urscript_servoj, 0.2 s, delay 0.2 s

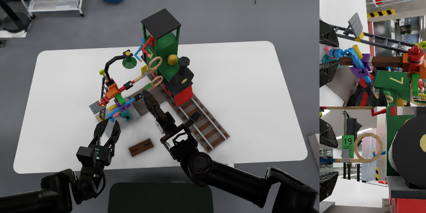R joints -29 -30 75 -95 -130 -30 19, 512 59 139, 82 57 2, 2 0 -100, 48. L joints -36 64 -98 -115 44 -28 58, 415 183 103, 95 -16 -26, -16 -99 -1, 28. Camera 161 -12 856, 39 1 -92, 0 -100 -1
servoj([-0.5100, -0.5173, 1.3047, -1.6614, -2.2740, -0.5232, 0.3257]) # right
rq_move(127) # right
servoj([-0.6203, 1.1184, -1.7067, -2.0127, 0.7711, -0.4955, 1.0052]) # left
rq_move(179) # left

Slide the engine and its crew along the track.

servoj([-0.4695, -0.5806, 1.3080, -1.7418, -2.2565, -0.5471, 0.3332]) # right
rq_move(123) # right
servoj([-0.6010, 1.1496, -1.7218, -2.0543, 0.7313, -0.5021, 1.0338]) # left
